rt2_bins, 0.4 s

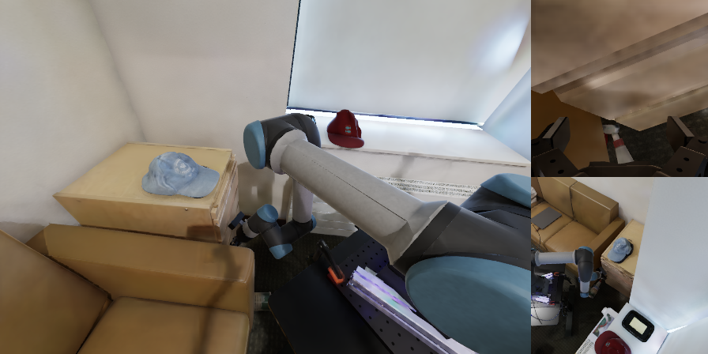R 511 266 -289, 29 49 -82, 57 -78 -26, 85. Camera 73 411 500, 62 -45 -64, -55 -83 5

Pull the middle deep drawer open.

0 135 126 126 128 128 128 0
